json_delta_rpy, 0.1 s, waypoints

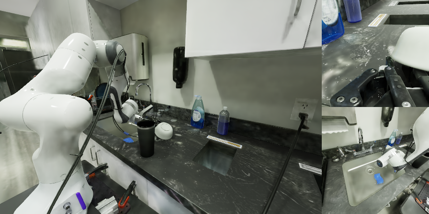R 560 -41 27, 20 -96 -21, -98 -19 -9, 22. Camera -101 -460 400, 79 54 -27, 56 -83 -1

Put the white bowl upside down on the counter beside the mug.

{"arm": {"position": {"x": -7.1, "y": 29.4, "z": -5.9}, "rotation": {"roll": 3.1, "pitch": 1.5, "yaw": 0.0}, "grip": 0.33}}
